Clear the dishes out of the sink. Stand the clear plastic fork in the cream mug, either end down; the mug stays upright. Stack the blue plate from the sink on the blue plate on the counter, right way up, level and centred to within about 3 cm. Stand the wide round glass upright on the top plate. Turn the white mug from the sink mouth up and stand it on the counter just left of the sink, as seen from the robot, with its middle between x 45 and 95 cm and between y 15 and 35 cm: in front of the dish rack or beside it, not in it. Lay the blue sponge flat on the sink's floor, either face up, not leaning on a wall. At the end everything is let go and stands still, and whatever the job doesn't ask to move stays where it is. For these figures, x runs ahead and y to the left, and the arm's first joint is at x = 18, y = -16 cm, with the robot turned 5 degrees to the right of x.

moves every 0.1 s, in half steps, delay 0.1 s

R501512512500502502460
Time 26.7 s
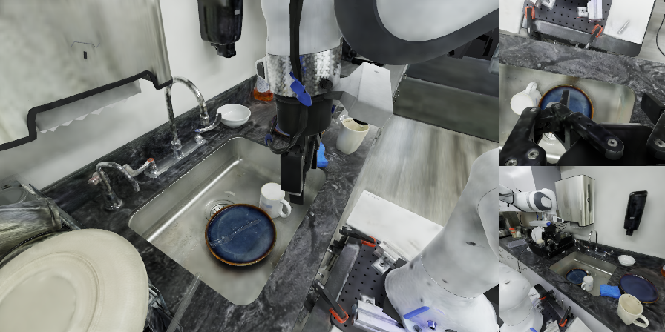C540 R524577327520598492459501409088e624490298

R501526522502504502460
R499546540502508506460
R498560556503510508467
R500570568505510510476
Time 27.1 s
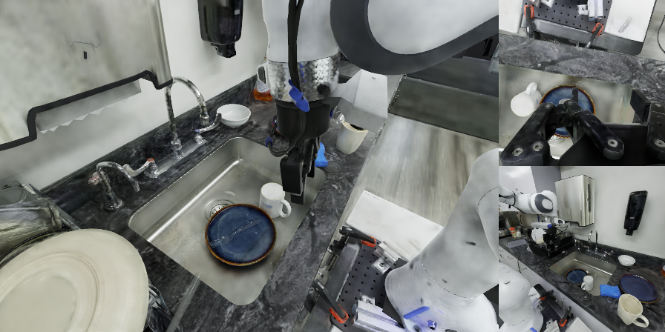C540 R524582330518598492456500410059e623490299

R501576574505510510485
R503576578507510509495
R503576578507510509500
R505576578507508509500
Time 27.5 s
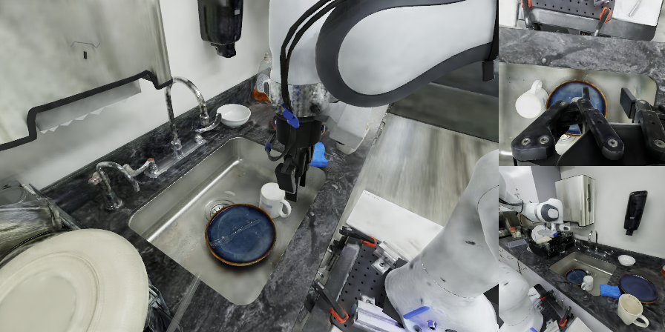C540 R525593340513599492449500414044e621490300

R505578576507508509500
R509578575507508509500
R509580575507508509500
R511578575509508509500
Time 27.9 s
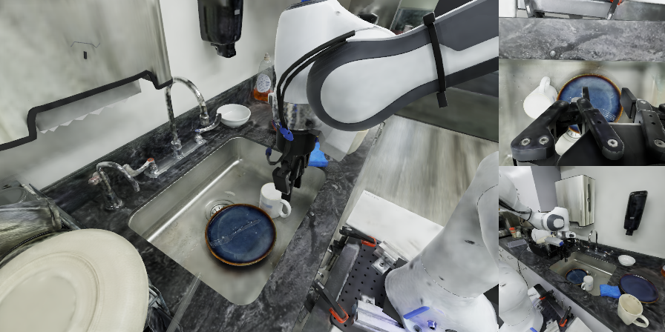C540 R525604350508599494444500417044e616488302

R511578575509508509500
R513578573509508509500
R513580573507508509500
R513580573507508509500
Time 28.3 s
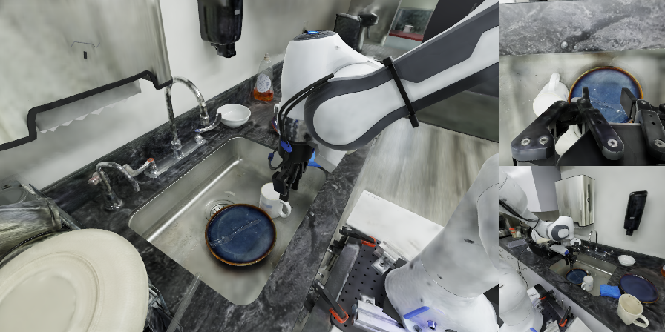C540 R527615359503600497439500421044e610487306

R511580575507508509500
R511582575508508507500
R511582573508506507500
R513582571508506507500
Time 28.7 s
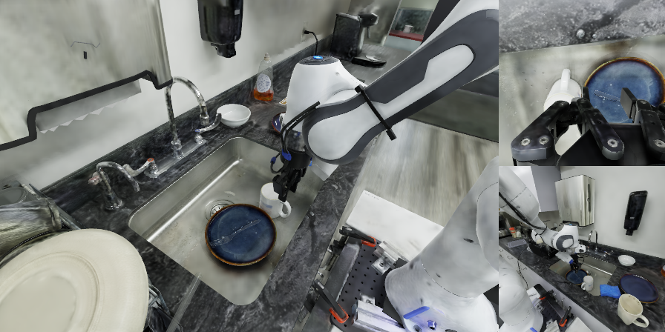C540 R529627368499600500434499425044e602487313

R514576565508506507500
R513560553508504505500
R513552545508502505500
R511542539506502502500
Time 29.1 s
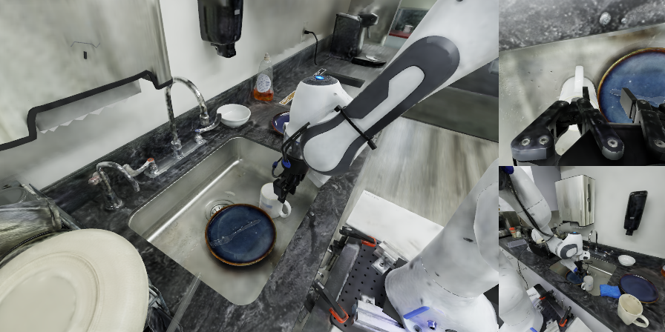C540 R531637376496600502430499428044e594488321

R510536533506502502500
R510530531506500502500
R508524527506500502500
R506522524
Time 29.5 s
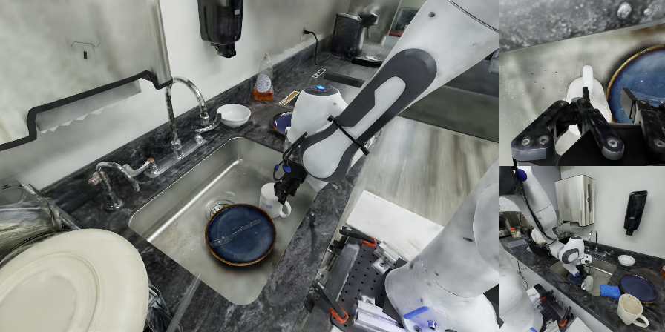C540 R532641379496600504429500430044e590489326

R507518522504500502500
R507518522
R507518522504500504500
R507516520
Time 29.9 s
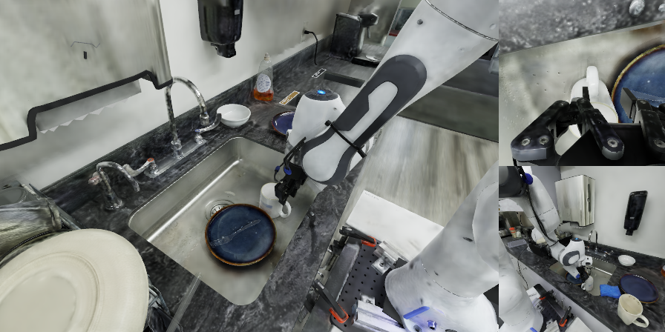C540 R533644380495600505428500431044e588490328

R505512518
R503506514
R501502512
R499500510
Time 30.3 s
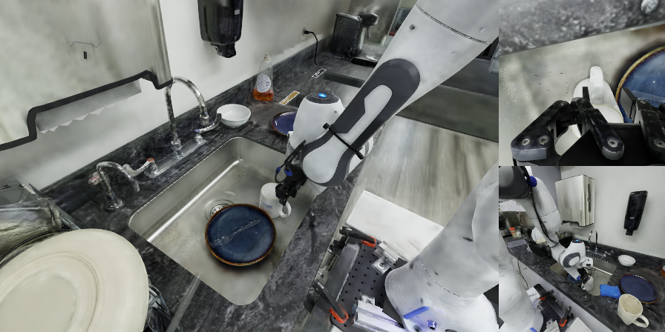C540 R534645381495600505428500431044e587491329

R499500510
R501500508
R502502506
hold
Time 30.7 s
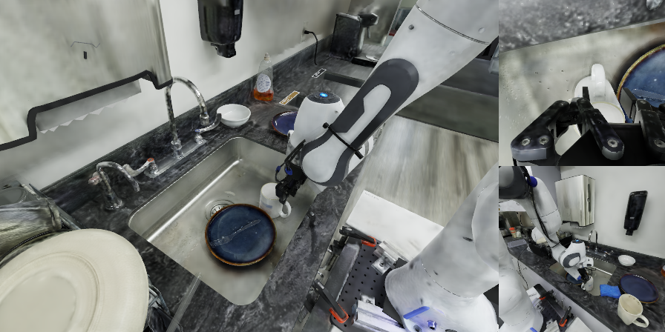C540 R534645382494600506428500430044e587491330

hold
hold
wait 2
R498514500
R498528500
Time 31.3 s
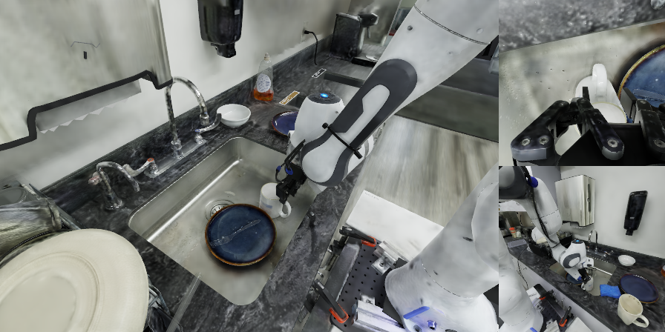C540 R534646383493600506428499430044e586491331

R498550502
R496566502
R494572502
R492570503
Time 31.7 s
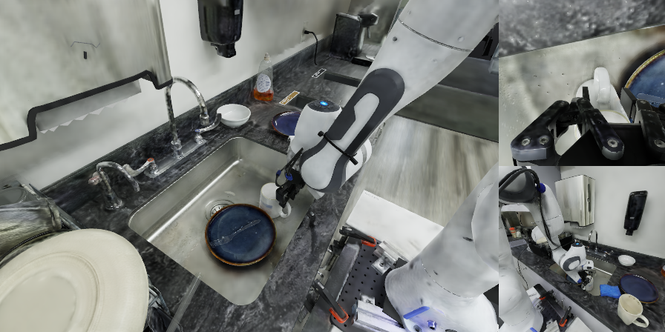C540 R535652382493600506428500430044e581494335

R488556505500498498500
R484542507
R484526507
R486512505
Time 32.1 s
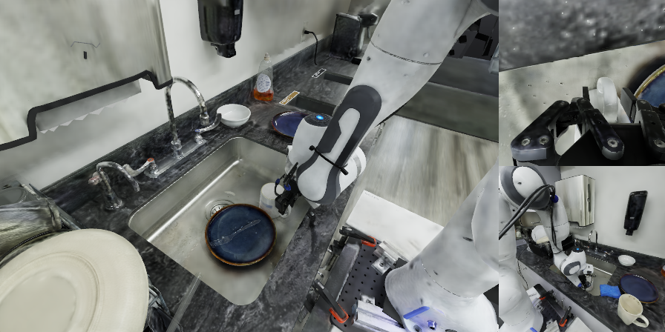C540 R535660383494600506428500430044e576497341

R488506505500498500460
R488502503500498500460
R490500503500498500460
R490500501500500500467
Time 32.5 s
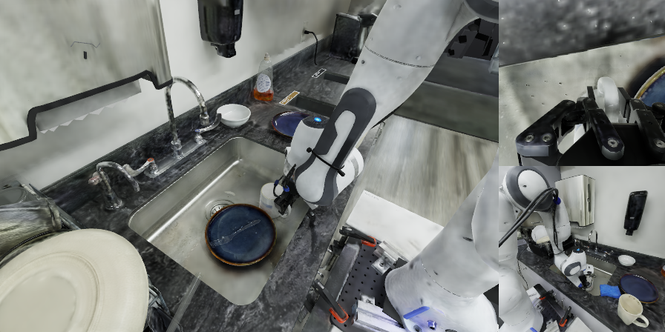C540 R534660383494600506429500430024e574498342

R492502499500500500476
R494502500500500500485
R496488500500500500485
R496474498500500500485
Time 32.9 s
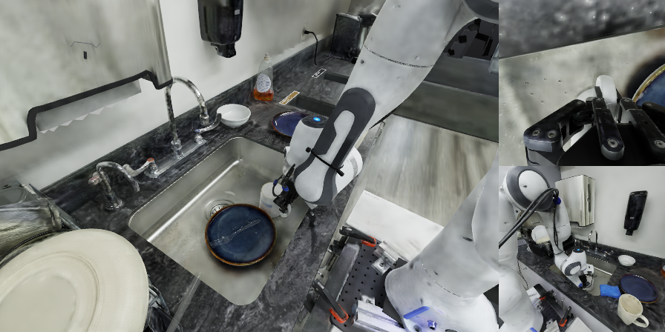C540 R533660383494600506429500430015e574498341

R496448494496502498490
R499422490494504494490
R502390476487508489490
R502364464483512485490
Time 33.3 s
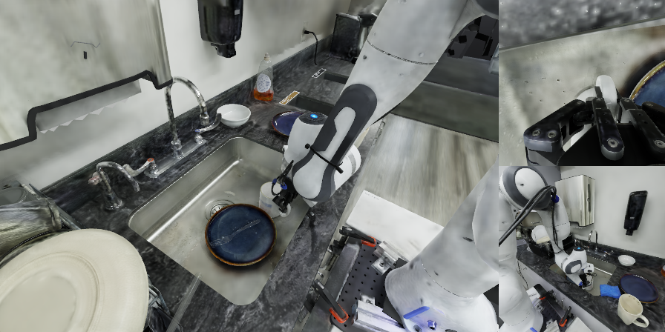C540 R533656383497600503429500430015e578496337

R505346448477516478490
R506338436472520474490
R508338432470522472490
R511342431468524472490
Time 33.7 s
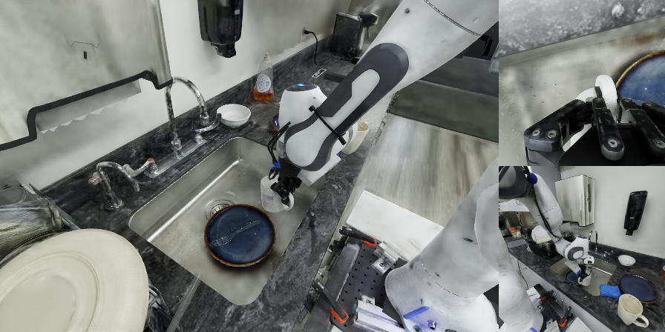C540 R533638375509599489424500435015e588490327

R505356426466524472490
R501370424464524472490
R491394421464524474490
R485412421464524474490
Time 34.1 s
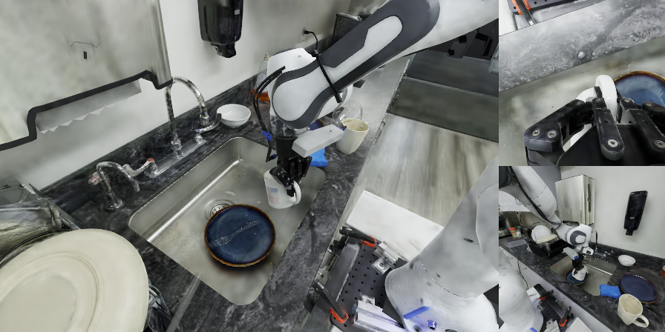C540 R532620365520593470418499442015e594488322

R479426416464524474490
R474434414462522471490
R470440414460522471490
R468440414458522471490
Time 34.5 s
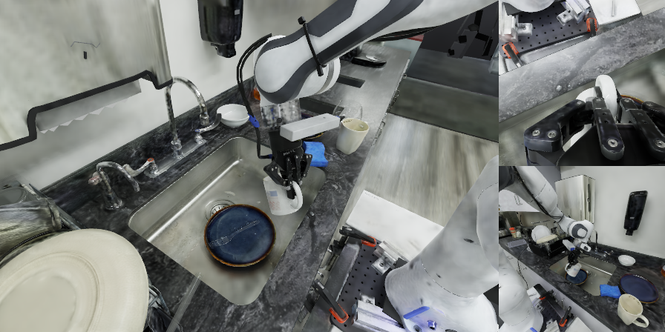C540 R529611352525584451413497451015e591489323

R467440416456522471490
R467438416456522471490
R467438416456522473490
R469436416456522473490
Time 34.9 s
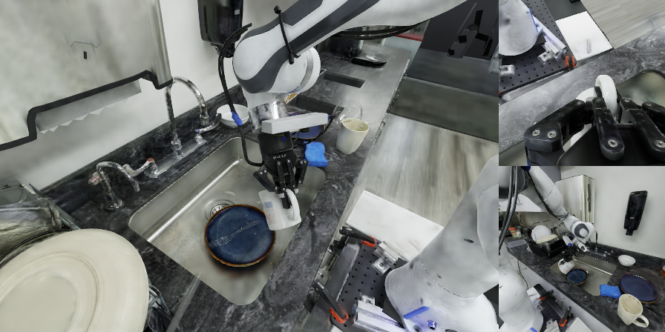C540 R524605339527568432408497460015e584491328

R474442412456522475490
R480450410454520475490
R488464407453520477490
R494476405451518477490
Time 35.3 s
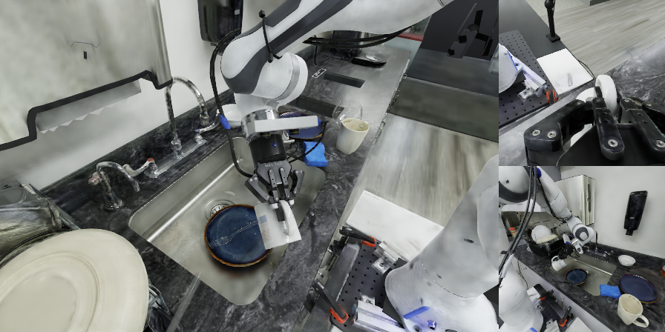C540 R519601326524549416405496471015e579493331

R502486402451518479490
R509490396451518479490
R511494400453518481490
R512496409455516485490
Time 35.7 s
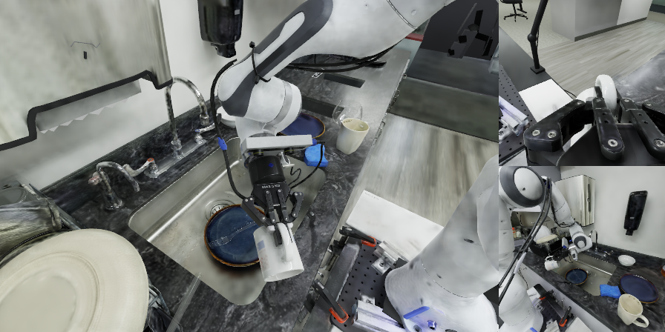C540 R517604312518527406402498480015e573497335

R512488435467510490490
R513496453472508492490
R510498465478506495490
R510494473482504497490
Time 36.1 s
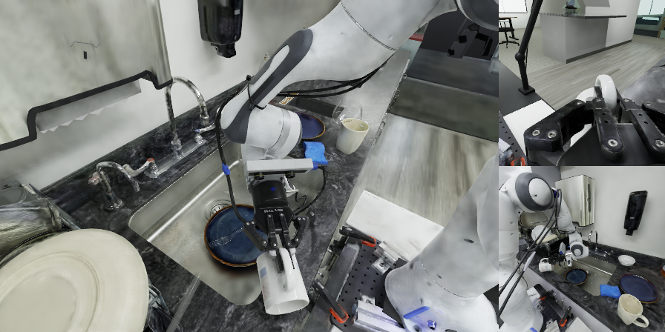C540 R518608304514515402401500486015e568500338

R509498481486502497490
R509500487490500497490
R507500490494500498490
R505500492
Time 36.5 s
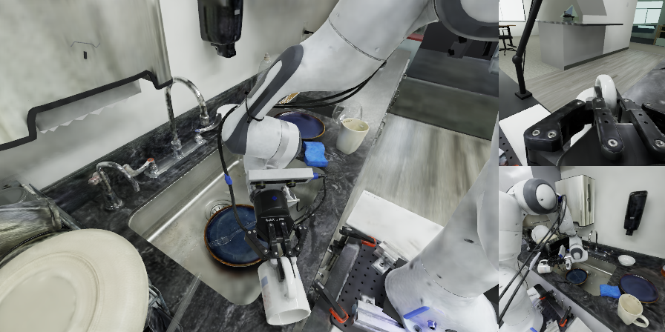C540 R519611303513510401401500487015e565503340

R500496494
R500496494
R500500494
R500506494
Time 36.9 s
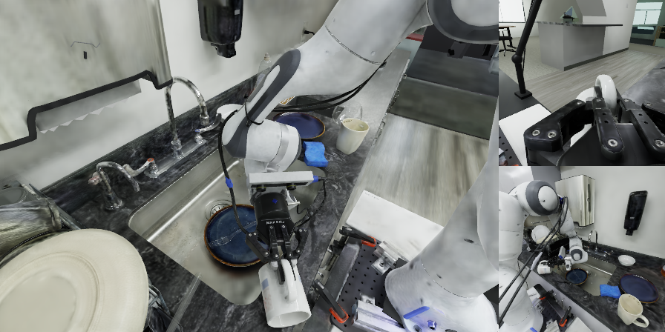C540 R519612302513510401401500487015e564503341

R500508494
R500508494
R500508494
R500508494
R500508494
R500508494
R500508494
R500508494
R500508496
R500502498496500498529
R500496500496500498529
R500496500506500500529
R500496500516500501521
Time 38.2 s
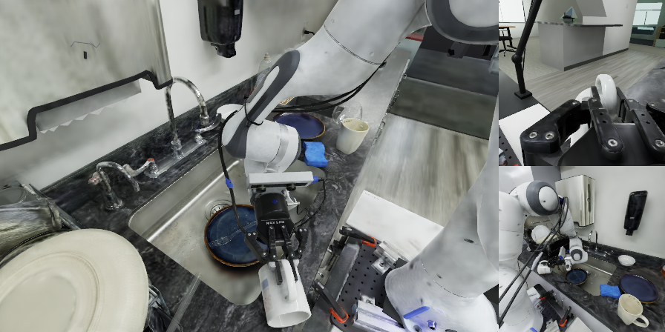C540 R519612302513510401401499487031e564503341

R500494502532500502513
R504488500546500505500
R510484497556500504500
R518484497564500504500
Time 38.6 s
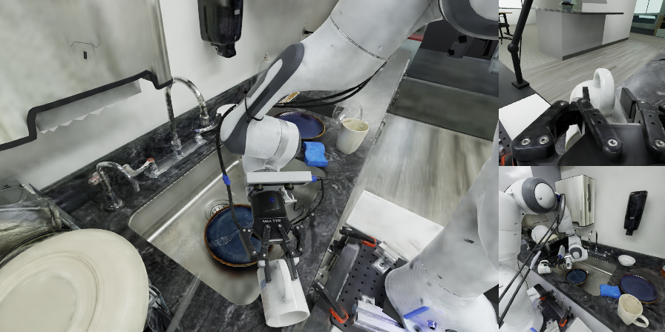C540 R516613304512524404401497487044e569500336

R526484496566500502500
R532484494566500502500
R534486494566500500500
R536488494566502500500
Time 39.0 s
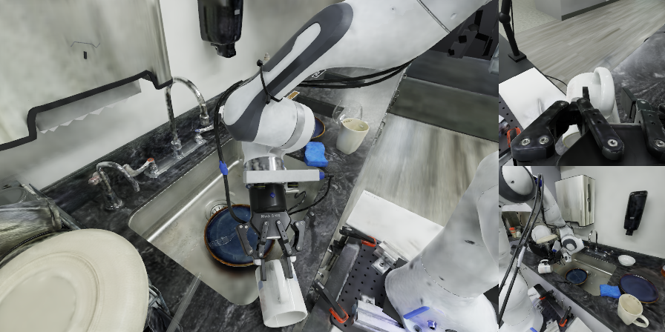C540 R514612303510551415401497486044e582492324

R536492496566502502500
R536494498566504502500
R536496500566504502500
R536498504566504504500
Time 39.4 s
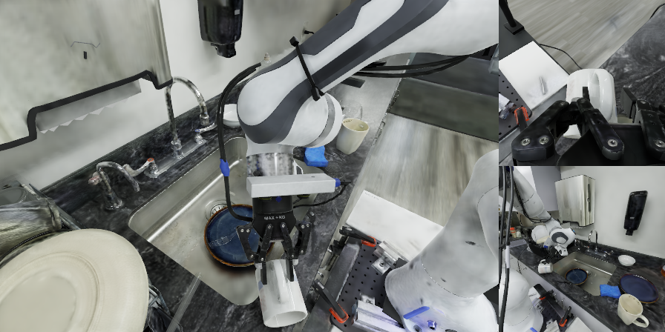C540 R515612302508574433401498485044e596488313

R536500506568504504500
R534502508568506504500
R533502510568506506500
R531504514566506506500
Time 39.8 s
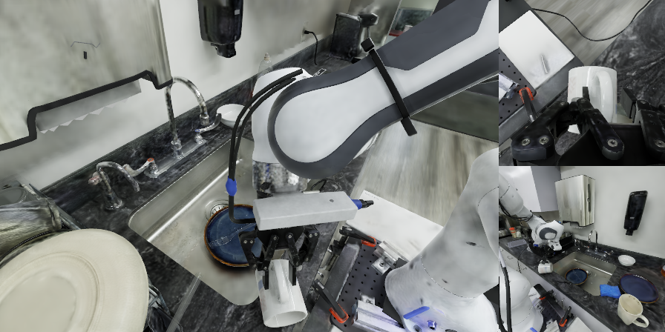C540 R515612301506591458401499484044e609488303

R529506518566506506500
R527506520566508508500
R525506522566508508500
R525504522566508508500
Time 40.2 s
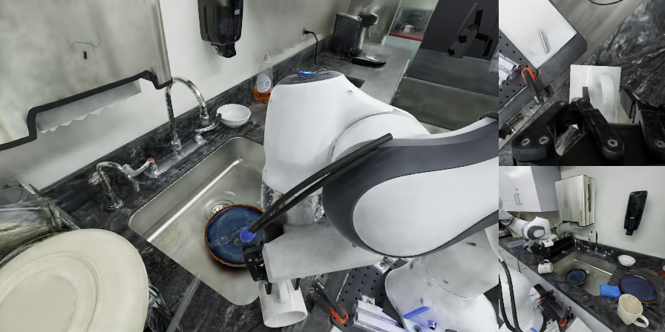C540 R516613300502599485401500484044e619490295

R522502526565506510500
R520502529567506510500
R516500535567508512500
R513498539567508512500
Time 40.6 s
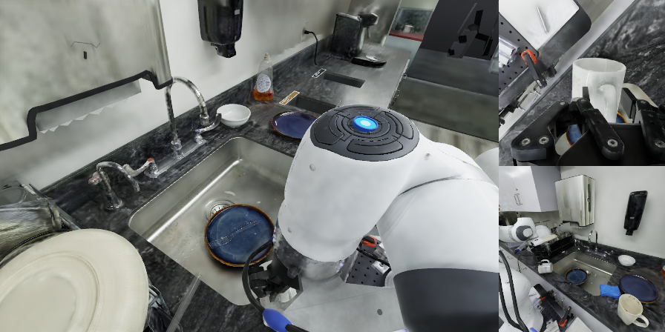C540 R518613297498599514401501483044e625494287

R511498541567508512500
R509496543567508512500
R505494540567508512500
R501490538567508512500
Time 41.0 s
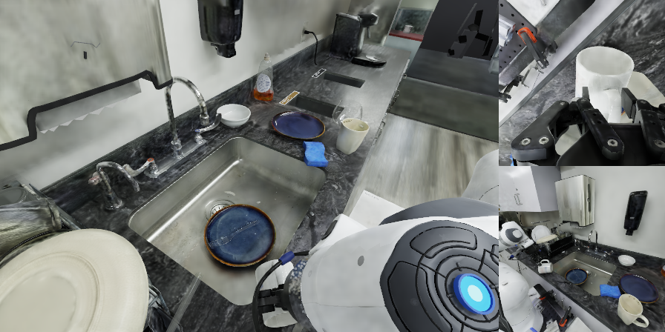C540 R519614298493590542402500483044e629499277

R501486538565508510500
R503484538561510510500
R503482538554510508500
R503480538546510507500e509556430
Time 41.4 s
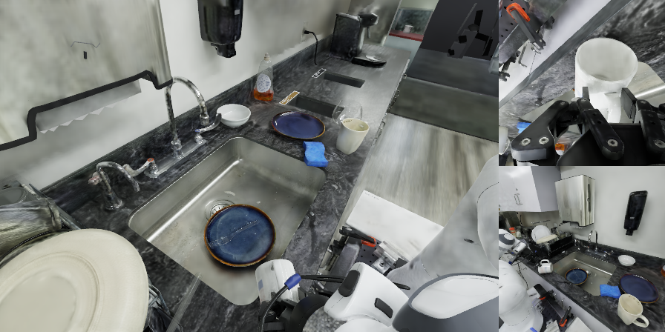C540 R519615298489577563402500482044e630505268

R501480538534510506500e507544448
R501480538524510504500
R503480538518510503500
R504482534516510501500
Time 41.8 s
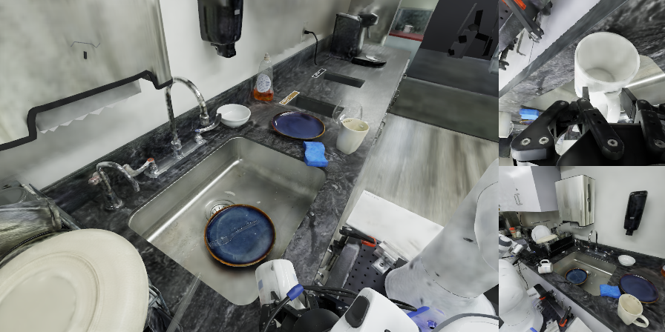C540 R518615299487571569402500482044e630509263

R506484532514510501460
R502488526512508501460
R501492518508504503460
R501496510504502502467
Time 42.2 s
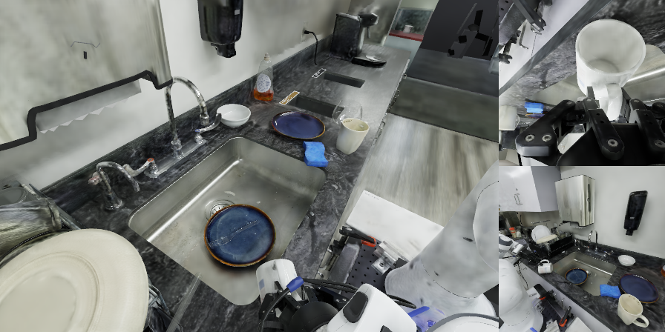C540 R519613302490567573401500486024e630510262

R502498504502500500476
R502500500500500500485
R502490504490500499485
R502478506480502497484
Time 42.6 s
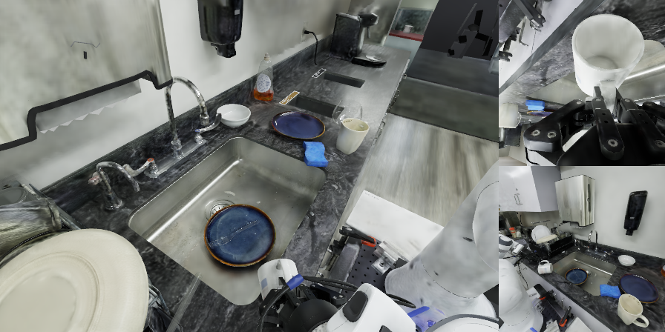C540 R519613303490567574401500487015e631510262

R501468510466504496490
R505466512452502491490
R509478511441502490490
R511492511435502488490
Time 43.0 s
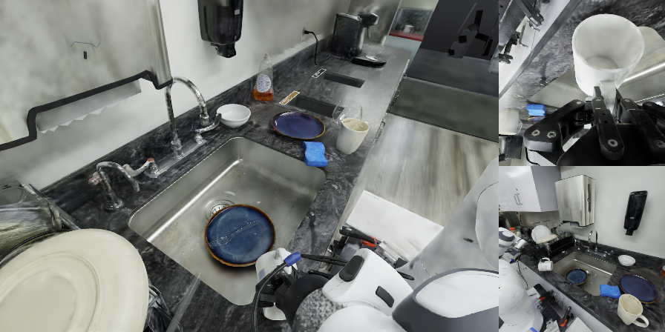C540 R517606306492577563400498490015e632507267

R511502509433502488490
R508506507433500490490
R500510500432500492490
R492512493432500496490
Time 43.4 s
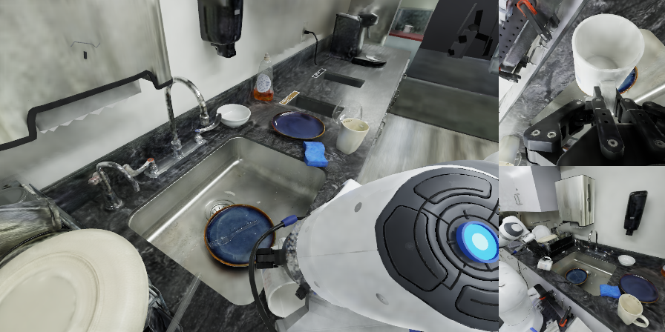C540 R518603310498592539400500495015e632500277

R481518481434500496490
R474520470434500498490
R463522459434500498490
R451520453432502500490
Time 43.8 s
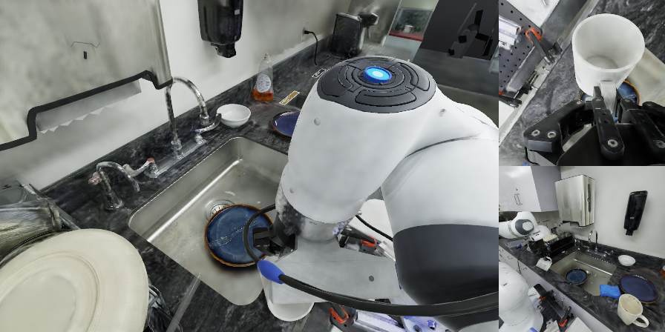C540 R517605309501599511400501497015e627495285

R443520450432502502490
R441520452432504502490
R437524450432504502490
R435528446432504502490
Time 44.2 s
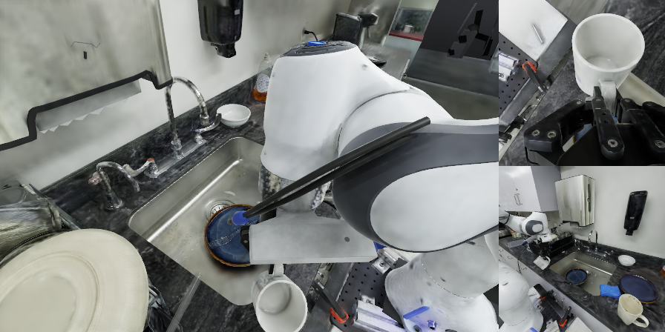C540 R512606304500598481400500499015e617490295

R432532439432506502490
R430536435434506500490
R432540437436506500490
R436540442442504500490
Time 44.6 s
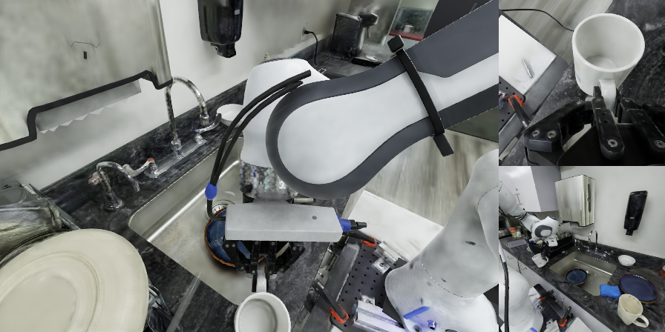C540 R504610296499588453400500502015e604488304

R449534457456504501490
R458536467466504500490
R468534474474504500490
R474532476478504501490
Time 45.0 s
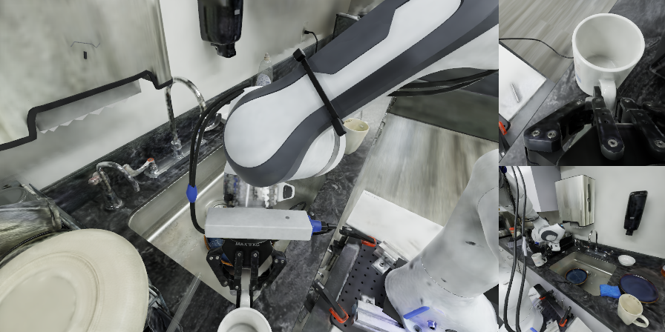C540 R499615291499580439400501502015e591488311

R479524483482504501490
R483524489486504501490
R486524493490504501490
R488524495492504503490
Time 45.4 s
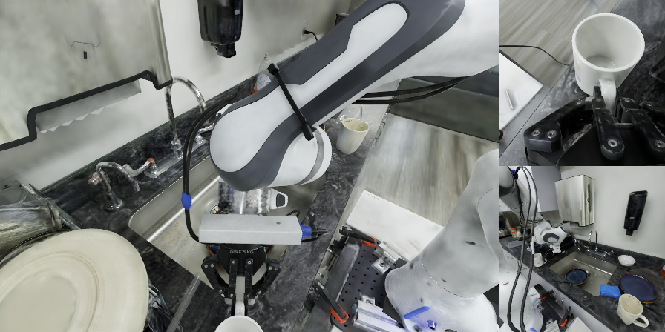C540 R498618290500576436400501502015e586489314

R490526497492506503490
R490526499494506504490
R488528501496506502490
R488524501496506502490
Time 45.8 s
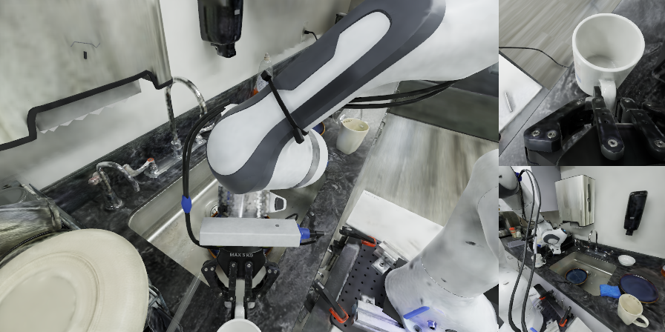C540 R498620289500575434400501501015e584489315

R488520501498506502490
R488518503498506504490
R488516503498506504490
R488516503498506504490
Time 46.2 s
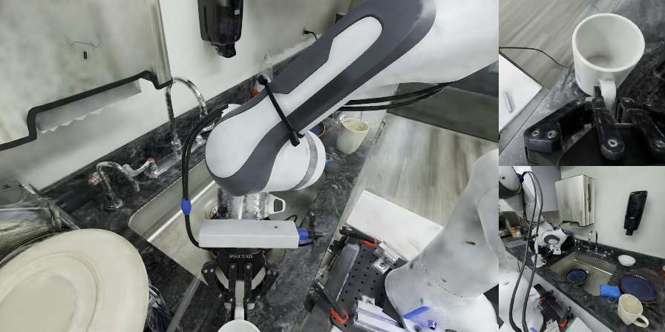C540 R498620289500575434400501501015e583490316

R490516503498508504490
R492514501498506502490
R496512500
R500508498
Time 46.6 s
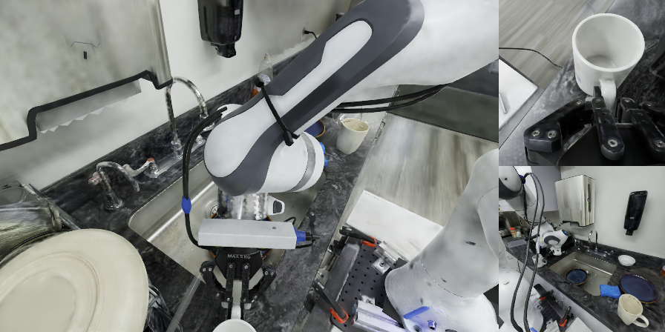C540 R496622289498574433400500504015e582490316

hold
hold
R502496500
R502496502
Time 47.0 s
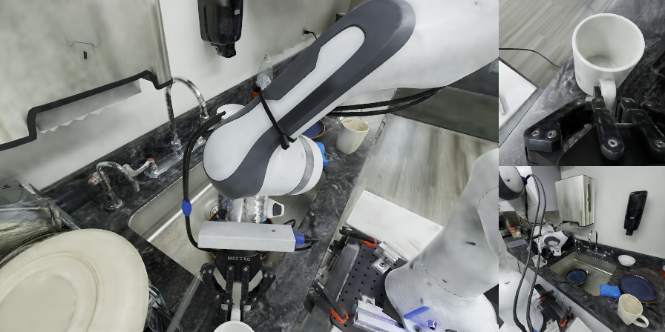C540 R496622289497574433400500504015e581490316

R502496502
R502496502
R502496502
R502496502
R502496502
R502496500
R502496500
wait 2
R504500500
R504502498
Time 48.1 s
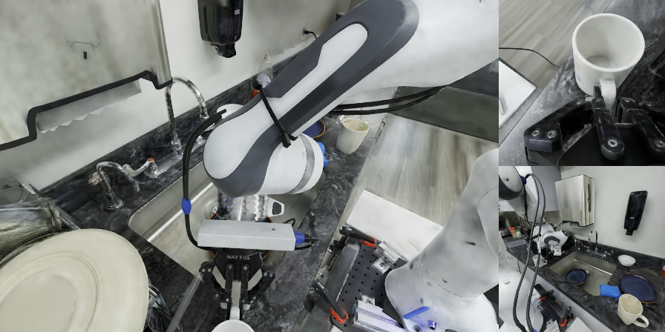C540 R496622289497574433400500504015e582490316

R504502498
R504504498
R504506498
R504508500
R502510500
R500508500500500500529
R500508500500500500528
